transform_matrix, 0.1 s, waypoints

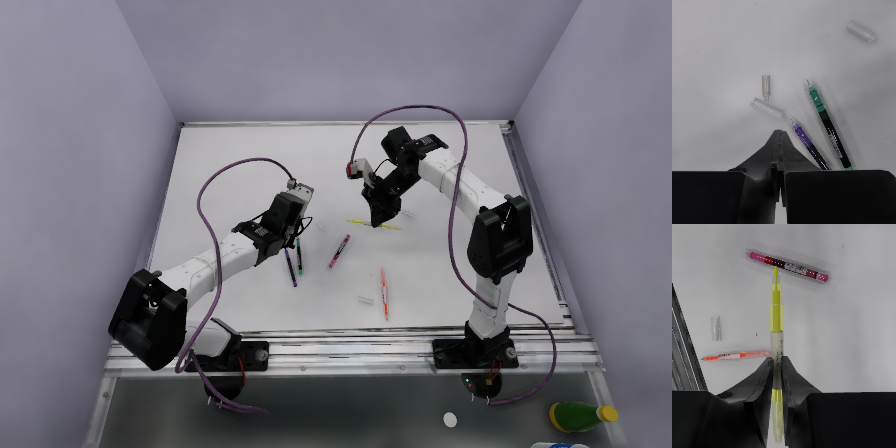R 305 -62 138, -17 60 -78, 92 -20 -35, 9. L 298 171 95, 67 -6 -74, -31 -93 -21, 0. Camera -167 45 951, 49 -1 -87, -1 -100 0
right matrix: 0.363 0.915 -0.173 0.305 0.777 -0.195 0.598 -0.062 0.514 -0.352 -0.782 0.138; gripper: 0.009
left matrix: 0.669 -0.314 0.674 0.298 -0.373 -0.926 -0.061 0.171 0.643 -0.210 -0.737 0.095; gripper: 0.000

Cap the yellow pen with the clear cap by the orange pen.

right matrix: 0.443 0.885 -0.144 0.289 0.746 -0.275 0.606 -0.065 0.497 -0.375 -0.782 0.140; gripper: 0.000
left matrix: 0.714 -0.302 0.632 0.318 -0.308 -0.946 -0.104 0.181 0.629 -0.120 -0.768 0.100; gripper: 0.026
